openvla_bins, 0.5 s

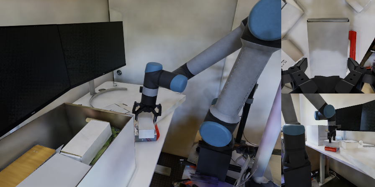R 25 139 893, -12 90 41, 99 10 8, 85. Camera 588, 0 -91 -41

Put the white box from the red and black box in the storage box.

127 138 132 128 128 128 254
